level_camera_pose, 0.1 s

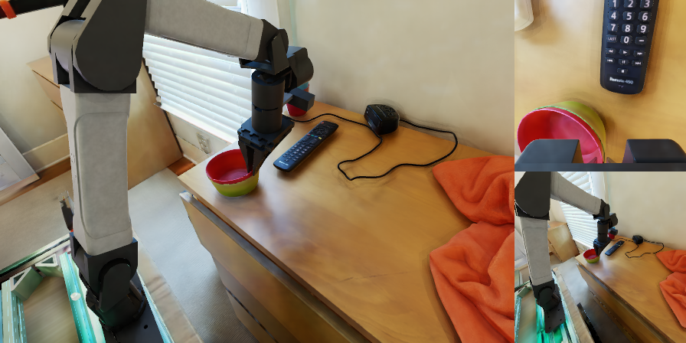R -75 388 506, -17 97 18, 77 24 -59, 10. Camera 453, -10 61 78, 99 17 0
R481597376483597518577524441010

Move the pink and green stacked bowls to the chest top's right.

R481597376483597517577524441000
